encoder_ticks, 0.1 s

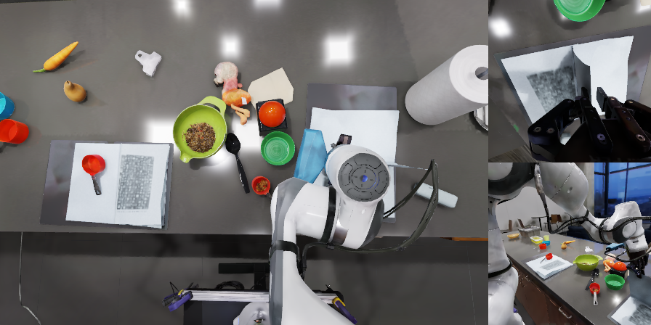R joints -32 0 10 -129 -10 146 91, 540 -239 182, 21 -20 -96, 93 -25 26, 21. Camera 448 -16 867, 13 6 -99, -4 -100 -6
1680,2045,2159,575,1939,3709,3078,21

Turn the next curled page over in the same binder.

1695,2187,2182,785,1899,3541,3042,22
